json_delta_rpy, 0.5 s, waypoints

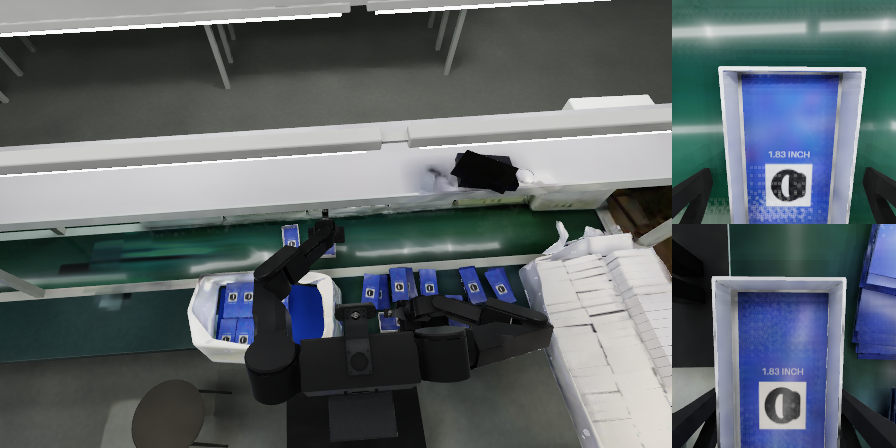R 197 -189 29, 1 34 -94, 100 -3 0, 69. L 561 56 24, 20 -1 -98, -3 -100 0, 99. Camera -136 45 1374, 49 -2 -87, -8 -100 -2

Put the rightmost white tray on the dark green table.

{"right": {"position": {"x": 0.3, "y": -0.1, "z": -0.2}, "rotation": {"roll": 0.0, "pitch": 0.1, "yaw": 0.0}, "grip": 0.85}, "left": {"position": {"x": -0.1, "y": -0.1, "z": -1.0}, "rotation": {"roll": 0.0, "pitch": -0.2, "yaw": 0.0}, "grip": 0.92}}
